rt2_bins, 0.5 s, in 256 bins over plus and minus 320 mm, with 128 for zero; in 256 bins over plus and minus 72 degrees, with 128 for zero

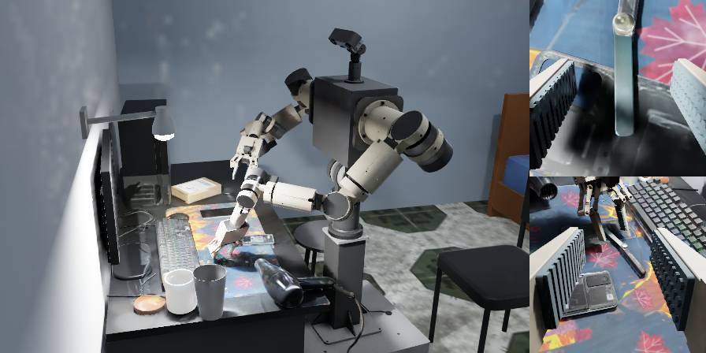R 409 -48 214, 50 73 -46, 85 -50 14, 36. L 538 143 27, 10 -57 -82, -98 -18 0, 52. Camera 948 1674 871, -32 -88 -34, -94 34 0

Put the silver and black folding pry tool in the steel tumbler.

0 128 128 128 128 128 128 130 128 128 127 128 128 129 239
